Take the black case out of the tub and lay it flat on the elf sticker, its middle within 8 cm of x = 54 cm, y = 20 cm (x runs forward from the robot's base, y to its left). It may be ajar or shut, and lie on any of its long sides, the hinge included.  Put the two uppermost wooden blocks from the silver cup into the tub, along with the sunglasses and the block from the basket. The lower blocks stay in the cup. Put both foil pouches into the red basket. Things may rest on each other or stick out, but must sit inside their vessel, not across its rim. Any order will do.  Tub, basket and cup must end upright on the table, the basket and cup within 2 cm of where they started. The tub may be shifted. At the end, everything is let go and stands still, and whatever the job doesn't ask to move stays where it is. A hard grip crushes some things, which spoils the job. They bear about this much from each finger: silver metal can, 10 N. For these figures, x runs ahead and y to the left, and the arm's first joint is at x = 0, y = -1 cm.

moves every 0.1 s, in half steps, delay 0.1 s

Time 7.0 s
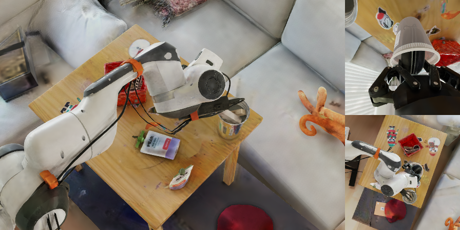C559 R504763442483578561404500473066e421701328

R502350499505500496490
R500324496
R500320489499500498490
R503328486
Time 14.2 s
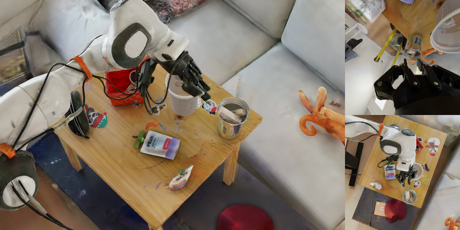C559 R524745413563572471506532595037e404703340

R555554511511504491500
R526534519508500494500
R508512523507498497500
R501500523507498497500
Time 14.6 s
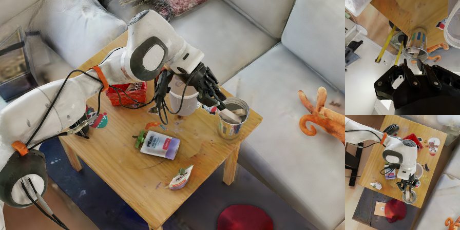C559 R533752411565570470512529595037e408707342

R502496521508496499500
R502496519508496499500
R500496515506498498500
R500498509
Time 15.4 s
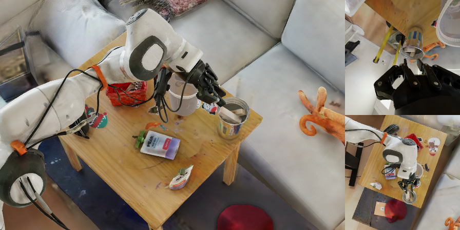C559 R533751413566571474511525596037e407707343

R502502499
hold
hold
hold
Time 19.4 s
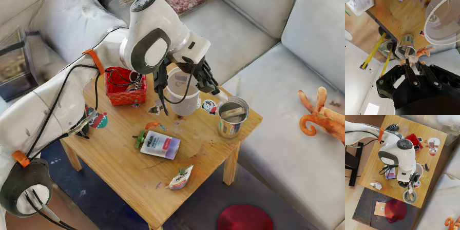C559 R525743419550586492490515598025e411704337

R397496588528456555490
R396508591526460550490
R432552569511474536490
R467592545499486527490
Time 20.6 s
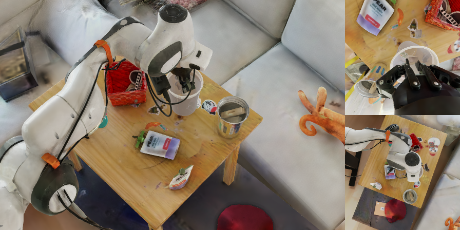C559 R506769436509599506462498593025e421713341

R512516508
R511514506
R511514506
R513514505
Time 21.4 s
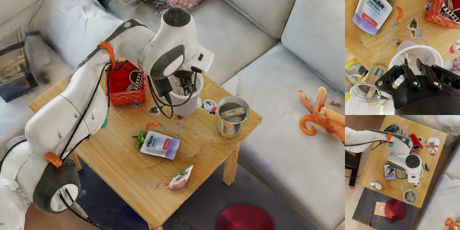C559 R507772436508599506464497593032e422714342

R499496503
R498496501
hold
hold
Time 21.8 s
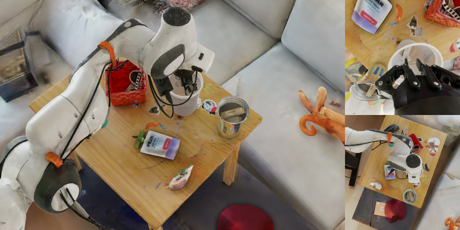C559 R508771437509599507463497593032e422715343

R497502497
R497502497
R497502497
R497500497
R497500497
R497500497
R497500497
R497500497
R497500497
R497500497
R497500497
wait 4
R500446500507500495500
R500394500513500490500
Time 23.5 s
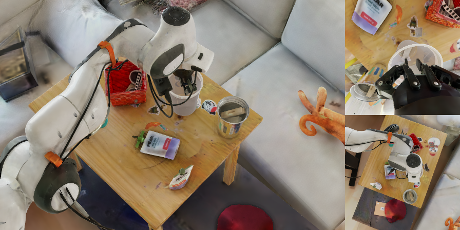C559 R507771437509599506464498593032e422715342

R520362485520504487500
R540350467525510487500
R580394437525520493500
R611442415526530500500
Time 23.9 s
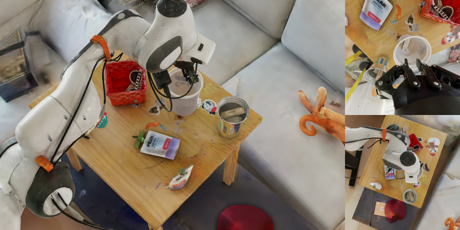C559 R510753435515598513467492594032e421710339

R634484402527534506500
R643504398527536508500
R643510403527532508500
R637508410525530507500
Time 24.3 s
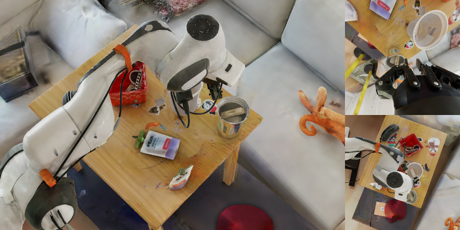C559 R529748419515597521484481597032e426707332

R605540450519520503500
R577572491513510499500
R544566522507502495500
R523548533505498496500
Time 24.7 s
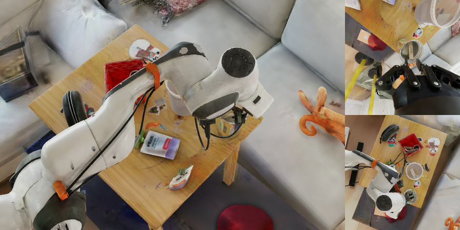C559 R544753407514595527497473596032e432709328

R512522528505496496500
R512500519507496495500
R513492514506498493500
R512492512506498493500
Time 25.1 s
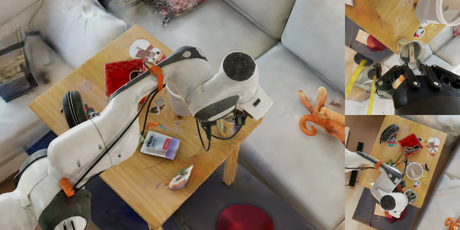C559 R545759410514595527497474596032e433711329

R508494509505496496500
R504498505
hold
R503500497
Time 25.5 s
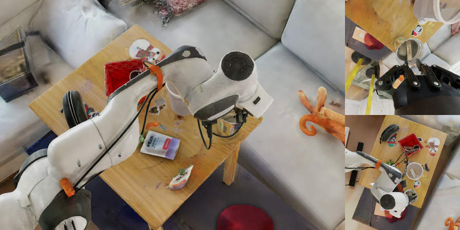C559 R546758411516595529496472596032e433711329

R501500497
hold
hold
hold
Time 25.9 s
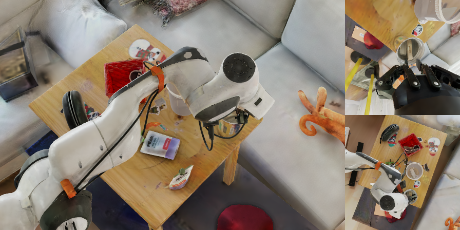C559 R546758411516594529495471596032e434711329

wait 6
R501524506
R501546513
R503560516
R506568519
R506552515
R505534511
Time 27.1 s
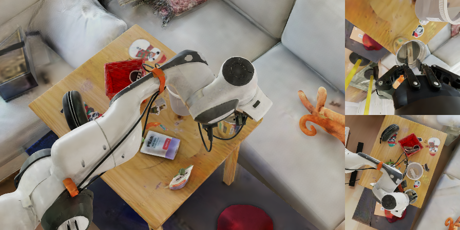C559 R546764413515594529495471596032e434712330

R503518507
R502510506
R504508505
R503508503
R503508503499502498469
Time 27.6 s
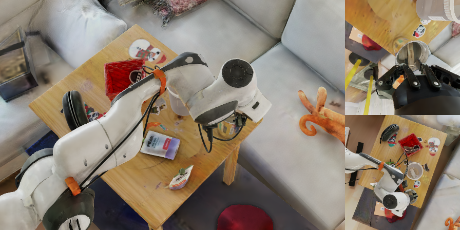C559 R546766414515594529495471596032e434712330

R503508501499502498469
R503506501499502498472
R504504498498502501483
R503502497498502501486
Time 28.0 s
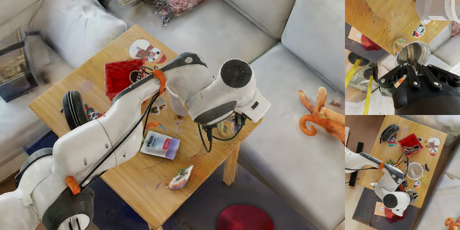C559 R546767414516594530495471596015e434712331

R503502497498500501486
R501502497498500501486
hold
hold
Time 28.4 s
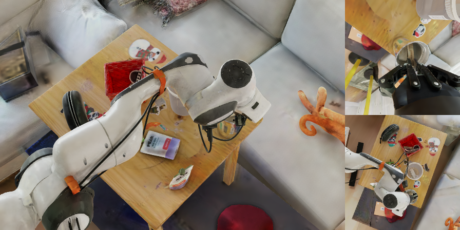C559 R546767414516594529495471596015e434713331

hold
hold
hold
hold
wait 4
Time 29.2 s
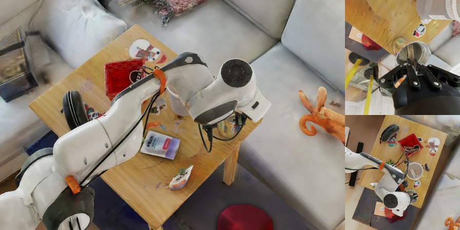C559 R546767414516594529495472596015e434713331

hold
R499450498
R499400498
R500350500506502493490
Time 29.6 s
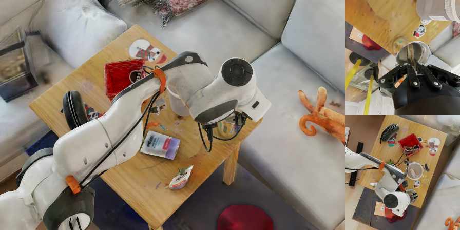C559 R546766414515595528494472596015e434713331

R504318498513502484490
R467348519506508484490
R421388534499514487490
R380434554487520490490
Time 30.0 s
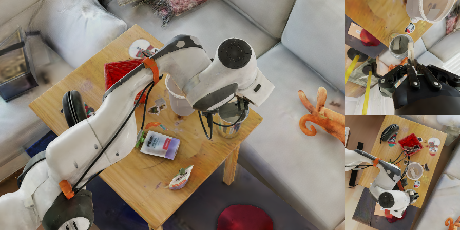C559 R545745416520593532493469595015e433712330

R353466568482522493490
R341484571481522495490
R342490562481522495490
R369514544480520500490
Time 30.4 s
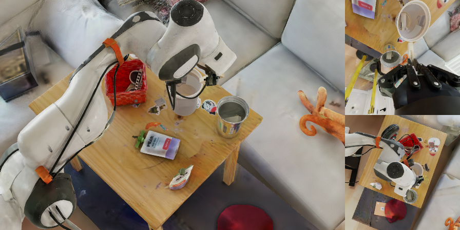C559 R525739429526594521501478597015e423708335

R394536531481516502490
R441568510483512507490
R482594499483508507490
R508606492486506508490
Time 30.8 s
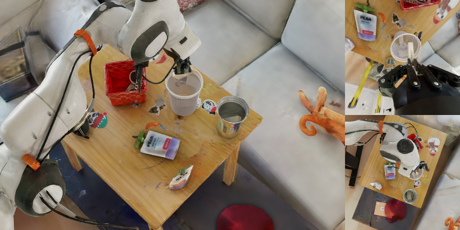C559 R508746437525596510507488599015e416708340

R515610494488504507490
R512602497492502506490
R506594504494502507490
R501570508
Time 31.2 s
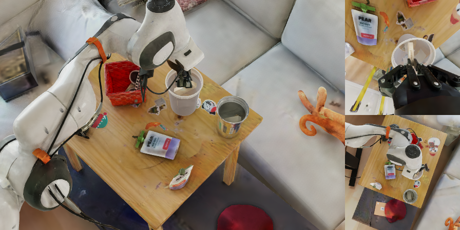C559 R509764435521598500510498599015e418713343

R500552511
R499524513509500500490
R497504514511500500490
R495492513511500500490
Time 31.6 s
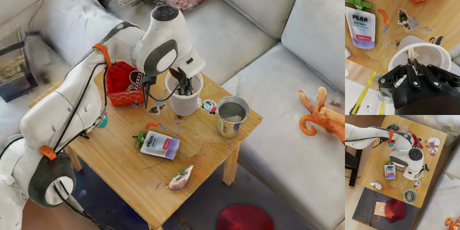C559 R510774434519598497510501599015e419716345

R495488513511500500490
R495488513511500500490
R492490508509500500490
R492492501505500502514
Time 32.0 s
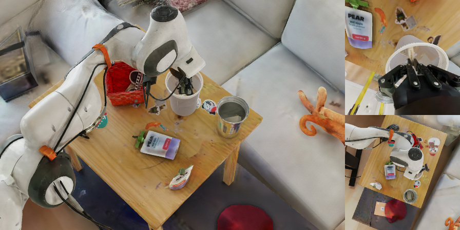C559 R510774436520598499510499600015e418716345

R494494496503500503508
R498498494501500502508
R500500496
R501504497
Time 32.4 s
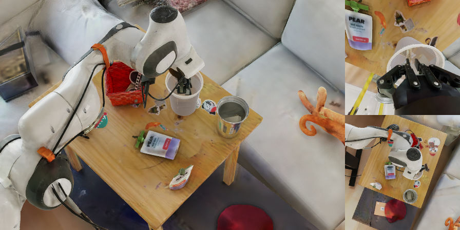C559 R509772436519598502510496599023e418714344

R503504501
R503502501
R504500500
R504500500
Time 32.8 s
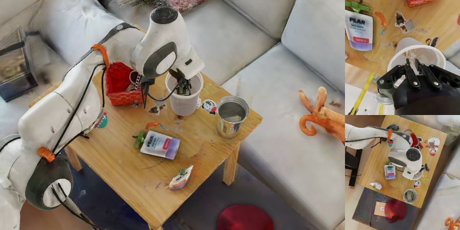C559 R509773436519598502510496599023e418713344

R504500500
R504500500
R504500500
R504500500
R504500500
R504500500
R503500503
R503500503
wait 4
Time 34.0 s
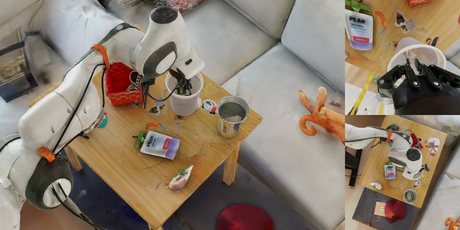C559 R509773436519598501510497599023e418713344

hold
hold
hold
R502500495
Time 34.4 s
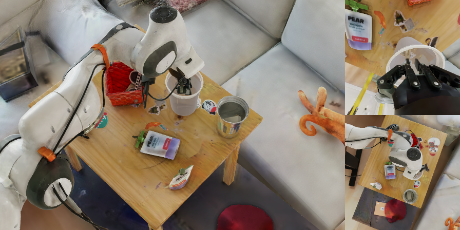C559 R509773437519598501510497599023e418714344

R500500496
hold
hold
hold
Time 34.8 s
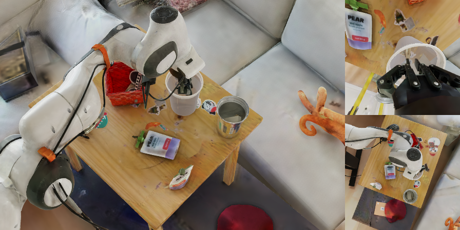C559 R510773436520598501510497599023e418714344

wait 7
R497448499505500496500
R497398499509500492500
R484362503510486487494
R465346504507474486494
R429396511492444486500
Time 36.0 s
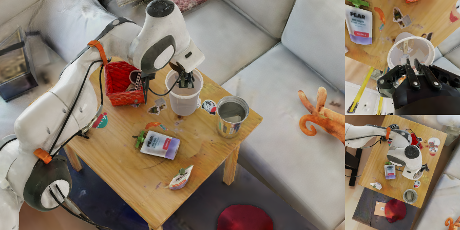C559 R511761437524597505507493599019e417711342

R401454517478418485500
R382504521466402487500
R373534525462394488500
R375538528460390489500
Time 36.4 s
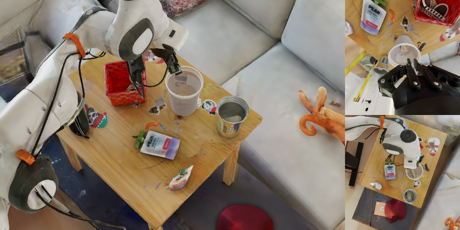C559 R498752441530595505470505595016e410705339

R378534525462388488500
R378528525462388488500
R375526524463388490500
R365532526464394492500
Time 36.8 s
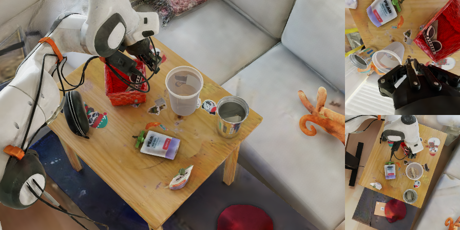C559 R481758446534594501426526562016e403702339

R358538529464398492500
R403562523475424493500
R451582513485448496500
R490566502495472498500
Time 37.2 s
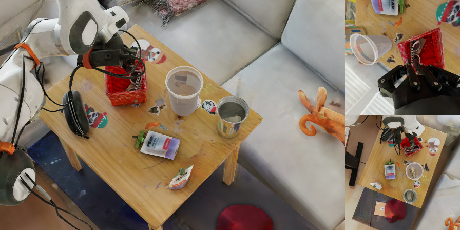C559 R463765451537593499409537518016e398700338

R508540494500484500500
R508512499504490498500
R503496503504492500500
R500492504506494499500
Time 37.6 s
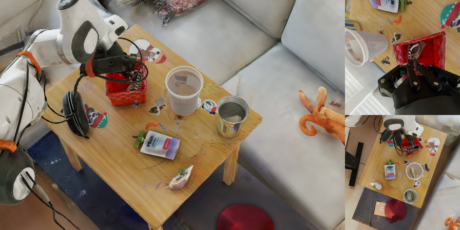C559 R463773450538593498408538511016e397700338

R498492505506494499500
R496494502504496500500
R497496497
R497498497
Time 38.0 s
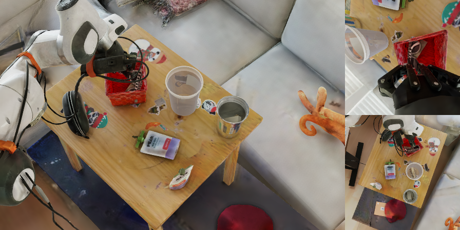C559 R463772451538592501408538510016e397700337

hold
hold
hold
hold
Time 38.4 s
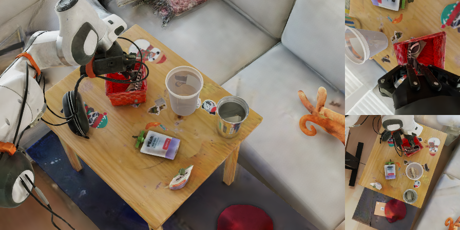C559 R462771450538593501408537509016e398699336

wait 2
R510522502
R516542502
R522560501
R526570504
R524564505
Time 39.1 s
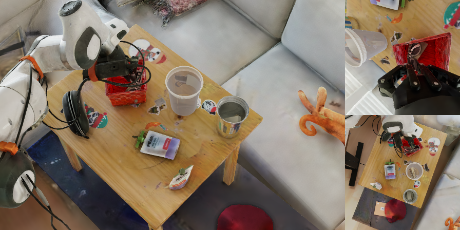C559 R464776450537593502408537509016e398699336

R521556508
R515536509
R508520509
R506508508
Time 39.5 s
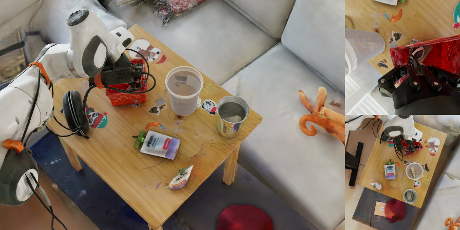C559 R467784449537593501408537509016e399701338

R504504509
R503502507
R503502507
R503502507500500500484
R503500507500500500484
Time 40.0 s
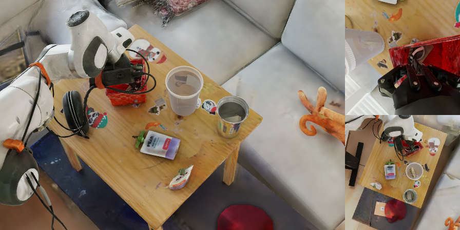C559 R467784450537593501408537509015e399701338

R504500505500500500488
R502500504500502500493
R501500502500502500493
R500500500500502500493
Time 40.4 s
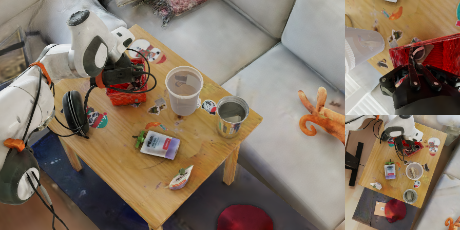C559 R467784451538593502408538509008e399701339

hold
hold
hold
hold
hold
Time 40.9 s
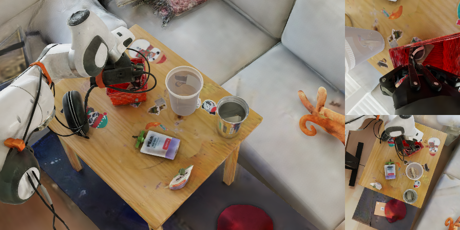C559 R467784451538593502408538509008e400702339

hold
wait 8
R488462492
R478426485
R473386477512498502493
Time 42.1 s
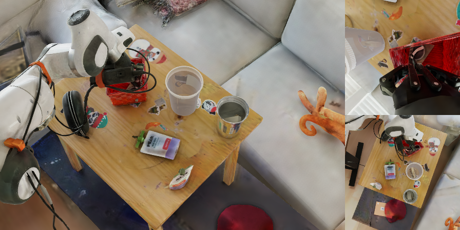C559 R467783451538593501408538510008e399701338

R469358470520498502493
R474342461532498504493
R477340451539498505493
R484340459548498505493
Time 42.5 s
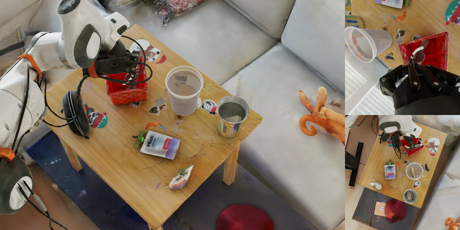C559 R466763450538592510408537514008e398695330

R490342472553496506493
R533378470555496507493
R574414465557496506493
R619458457555494507493
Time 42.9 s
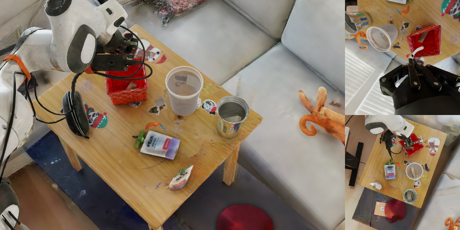C559 R468739447536587532407530523008e398687316

R644484450552494504493
R652496447549494503493
R650494450548494501493
R642500456542494497493
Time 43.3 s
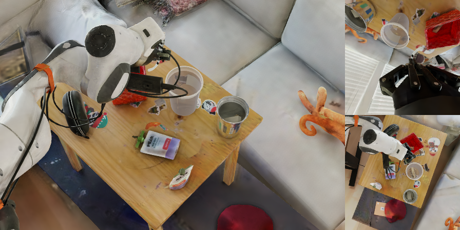C559 R490735440532578554406518529008e401685309

R638508462534494494493
R598540479520496491493
R560566493511498491493
R528584510504500489493
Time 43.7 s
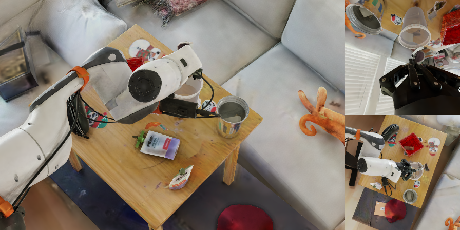C559 R508738433528569566405510530008e405687310

R510596513499500487493
R506604508496500486493
R507606501494500487493
R510586498490502487493
